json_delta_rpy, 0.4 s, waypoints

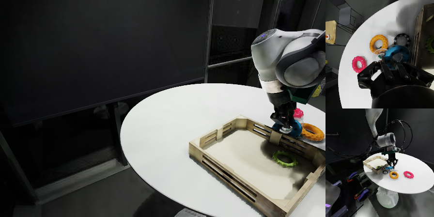R 540 -110 53, -24 -39 -89, -14 92 -37, 29. Camera 280 560 436, 77 -42 -47, -50 -86 -5

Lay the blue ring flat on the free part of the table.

{"arm": {"position": {"x": -0.8, "y": 1.6, "z": 3.3}, "rotation": {"roll": 0.2, "pitch": 0.0, "yaw": 0.0}, "grip": 0.00}}
